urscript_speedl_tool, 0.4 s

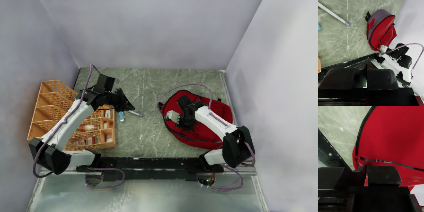R 187 879 375, -17 99 2, 21 1 98, 4. L -115 718 425, 58 73 36, 70 -68 23, 0. Camera 960, 3 85 52, 100 -3 0

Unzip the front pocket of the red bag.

speedl(in_tool([-0.005, -0.005, 0.001, 0.04, -0.03, 0.01]), a=5) # right
rq_move(178) # right
speedl(in_tool([0.000, 0.000, 0.000, 0.00, 0.00, 0.00]), a=5) # left
rq_move(255) # left
